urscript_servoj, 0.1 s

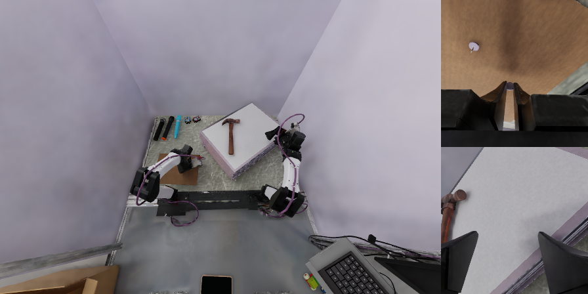R joints -24 62 51 -12 -31 21, 341 -351 252, 93 15 -33, -4 -85 -52, 87. L joints -22 78 43 -53 0 48, 183 256 39, 3 -2 -100, -94 -33 -2, 10. Camera -170 18 977, 51 -3 -86, -2 -100 3
servoj([-0.4254, 1.0853, 0.8950, -0.2136, -0.5451, 0.3648]) # right
rq_move(0) # right
servoj([-0.3927, 1.3676, 0.7568, -0.9323, 0.0002, 0.8433]) # left
rq_move(226) # left

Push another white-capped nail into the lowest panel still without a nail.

servoj([-0.4570, 1.2809, 0.7116, -1.0037, 0.0127, 1.4992]) # left
rq_move(247) # left
